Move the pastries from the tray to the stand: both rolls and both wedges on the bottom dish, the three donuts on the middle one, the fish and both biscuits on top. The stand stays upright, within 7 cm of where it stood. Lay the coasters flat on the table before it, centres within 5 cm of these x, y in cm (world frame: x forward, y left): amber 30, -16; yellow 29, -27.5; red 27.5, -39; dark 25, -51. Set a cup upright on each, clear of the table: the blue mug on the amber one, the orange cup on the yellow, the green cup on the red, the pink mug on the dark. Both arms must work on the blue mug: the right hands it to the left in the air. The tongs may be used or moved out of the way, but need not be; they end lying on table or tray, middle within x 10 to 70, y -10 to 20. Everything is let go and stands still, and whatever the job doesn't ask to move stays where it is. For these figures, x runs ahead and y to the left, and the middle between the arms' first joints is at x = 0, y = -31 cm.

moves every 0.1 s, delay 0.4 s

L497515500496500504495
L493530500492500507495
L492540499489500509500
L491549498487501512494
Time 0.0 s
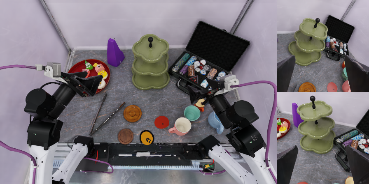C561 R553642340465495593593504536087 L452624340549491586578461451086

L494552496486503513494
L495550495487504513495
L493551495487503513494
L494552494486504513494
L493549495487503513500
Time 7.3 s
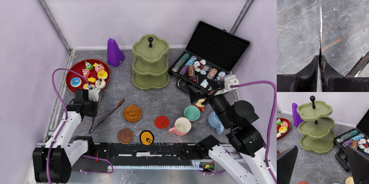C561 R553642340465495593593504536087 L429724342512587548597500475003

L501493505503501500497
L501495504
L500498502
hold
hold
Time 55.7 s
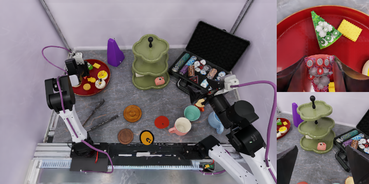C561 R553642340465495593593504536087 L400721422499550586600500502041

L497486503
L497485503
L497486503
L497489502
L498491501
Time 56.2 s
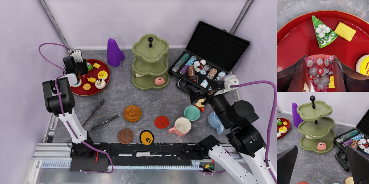C561 R553642340465495593593504536087 L401719421499552586600499502041

L499494501
L500498501
hold
hold
hold
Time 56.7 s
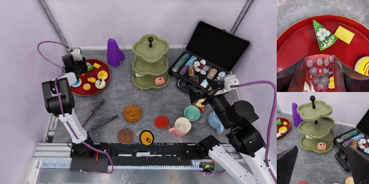C561 R553642340465495593593504536087 L400716422499550587600500502041

L513499495502501500490
L527497489504501500490
L539495483506501500490
L534496487505500500490
L533495489507499499490
L529496489508497499490
L535499482508497499490
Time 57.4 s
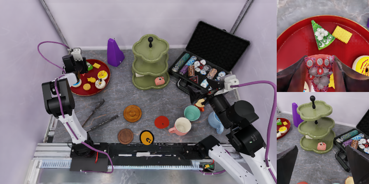C561 R553642340465495593593504536087 L405715419500549587600500500041

L528499487506497499490
L529494489507498499490
L528493489508496499490
L534497483508496499490
L528500486506497499490
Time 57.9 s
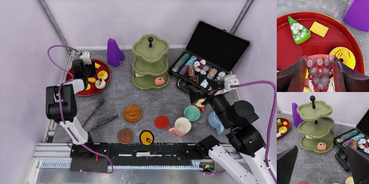C561 R553642340465495593593504536087 L421713413505543590600500495041

L528499487507497498490
L525498487508495498490
L532500482508495498490
L527500486506497498490
L526499487507496498490
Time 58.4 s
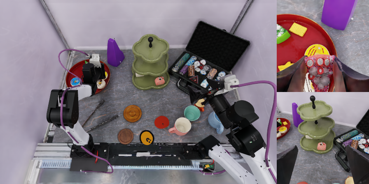C561 R553642340465495593593504536087 L434710410507536593600500492041

L524499487508495498490
L531501482508495498490
L526502485506496498490
L524502486507496498490
L521503486508494498490
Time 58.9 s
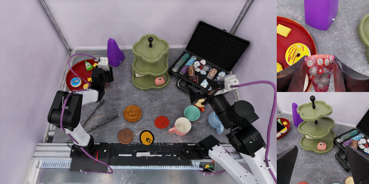C561 R553642340465495593593504536087 L445709405508530595600500492041

L528508481508494498490
L524511484505496498490
L523516485504495499490
L520518485504494499490
L524520483504494499490
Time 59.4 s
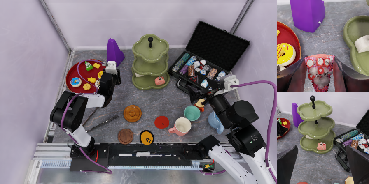C561 R553642340465495593593504536087 L460706399510519598600500490041

L533522479505497499490
L531520479505496499490
L521517483505495499490
L523515485506494500490
L526513487507494500490
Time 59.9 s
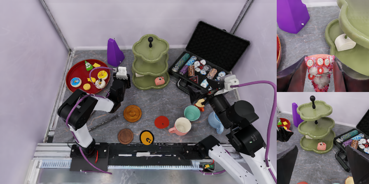C561 R553642340465495593593504536087 L473707395511513599599500489041

L519511491505495500490
L520510499505496500490
L517509507505495499490
L516511519505495500490
L511517524503496501490
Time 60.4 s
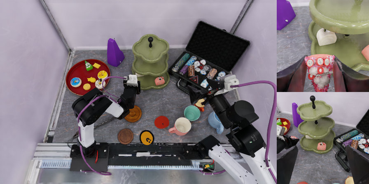C561 R553642340465495593593504536087 L489712388513506599599500487041

L505517526501497502490
L499516528500498502490
L495515521499498502490
L495520519498499503490
L498525515496500504490
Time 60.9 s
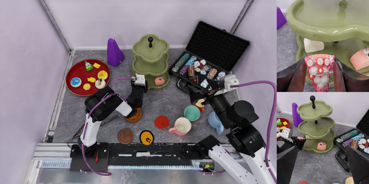C561 R553642340465495593593504536087 L496712393511499599599498489041

L500526514496500504490
L498528511496500504490
L496528507496500504490
L496529505497500503490
L496528503497500503490
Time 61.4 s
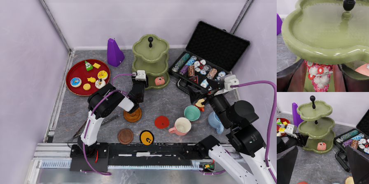C561 R553642340465495593593504536087 L497712402509497600599497491041

L497528501497499503490
L496526500498499502490
L496524500
L496521500
L496519499
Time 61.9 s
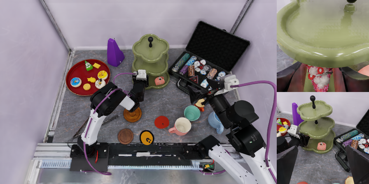C561 R553642340465495593593504536087 L497716404510498600600498490041

L496515500
L496514500
L496515500
L496515499
L496515499
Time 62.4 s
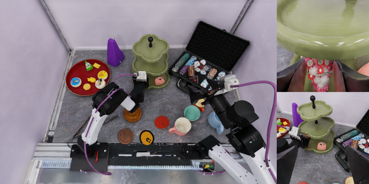C561 R553642340465495593593504536087 L497719404510499600600499490041

L496510499
L496504500
L497501500
L497501500
L498502499
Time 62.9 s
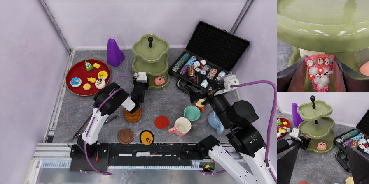C561 R553642340465495593593504536087 L497721404510500600600499490041

L499502499
L499502499
L499502499
L499502499
L499502499
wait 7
L500500500500500500517
L500500500500500500517
L500500500500500500514
hold
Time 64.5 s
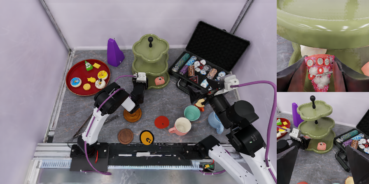C561 R553642340465495593593504536087 L496722404509500600600499491041

hold
hold
hold
L499494486
L498488472
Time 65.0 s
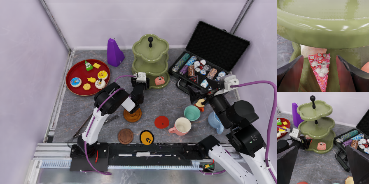C561 R553642340465495593593504536087 L496722404509500600600499491057

L497482460
L503471471503500497500
L503460476505499494500
L496462480504498494500
L478471486500494496500
L469474495498492495500
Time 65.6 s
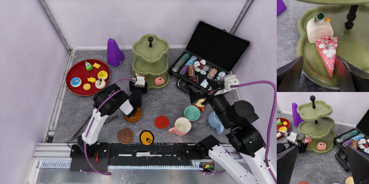C561 R553642340465495593593504536087 L492726396509505599600504491057

L472479502498492495500
L466487509496491496500
L461493514494490497500
L458496516492489497500
L471494511494493497500
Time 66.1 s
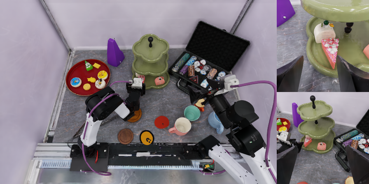C561 R553642340465495593593504536087 L488717390506503600600501494057

L473494510494494496500
L473495511494494496500
L465495514493493496500
L473493512495494496500
L474491513496494496505
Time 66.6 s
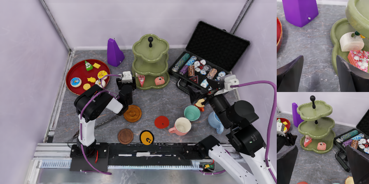C561 R553642340465495593593504536087 L472715396491509599600499509057

L477490514496495496505
L471488519495494495500
L478484517498495495500
L475483518498494495500
L477485517497495495500
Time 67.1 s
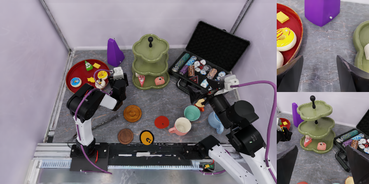C561 R553642340465495593593504536087 L458717400480517597598500520059

L470485520496493495500
L476484516498495495500
L474484516497494495500
L475485515497495495500
L470483520496493495500
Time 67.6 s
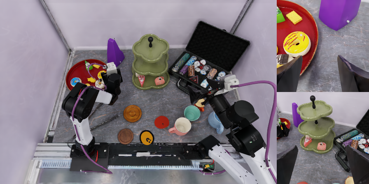C561 R553642340465495593593504536087 L446717405472524593596500529061

L476483516498494495500
L474485515497494496500
L474489515496494496500
L470489518495493496500
L475489516497494496500
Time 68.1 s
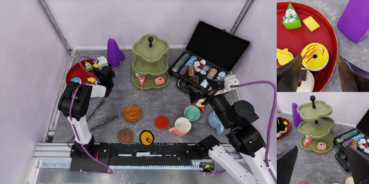C561 R553642340465495593593504536087 L432715412462529588592500539061

L478497512495495496505
L485504508494496497505
L486503509494497497500
L487499510496497497500
L488497508497497497500
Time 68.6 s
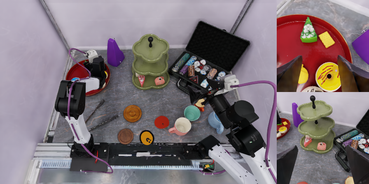C561 R553642340465495593593504536087 L418710418454533582587499549062

L492497507498497497500
L495498507498498497500
L495498507498498497500
L494497507499498498500
L493495507499498498500
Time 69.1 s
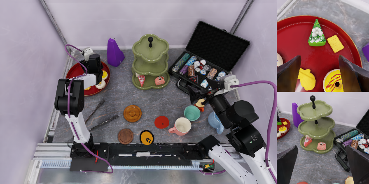C561 R553642340465495593593504536087 L413711420451538579585501553066

L496495506
L499496505
L502496505
L503496504
L503496504
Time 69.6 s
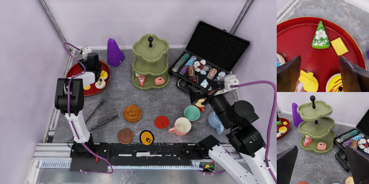C561 R553642340465495593593504536087 L410712421449540576583502555066

L503495505
L503495504
L502497503
hold
hold
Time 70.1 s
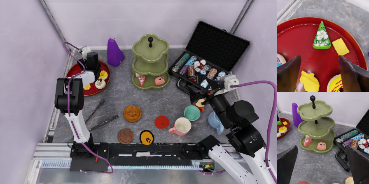C561 R553642340465495593593504536087 L410712421449540576583502555066

hold
hold
hold
hold
L494506512
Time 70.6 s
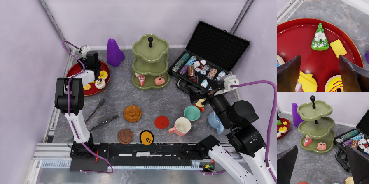C561 R553642340465495593593504536087 L410711422449541576583500555066

L487513523501501500500
L484523528
L481530525
L486528517
L491523514503502501500
L495514511504503502500
L495508509505502502500
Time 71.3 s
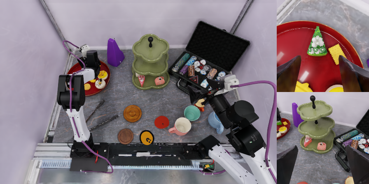C561 R553642340465495593593504536087 L407717428450542575583500556066

L495504506505501502500
L495503504504501502500
L496502502503501502500
L496502499
L495501498
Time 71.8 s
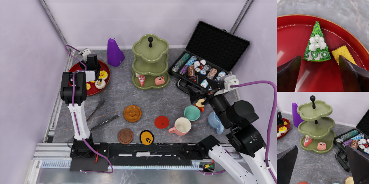C561 R553642340465495593593504536087 L405728431451543575584500555066

L495502497
L495503496
L496503496
L497504496
L498503497
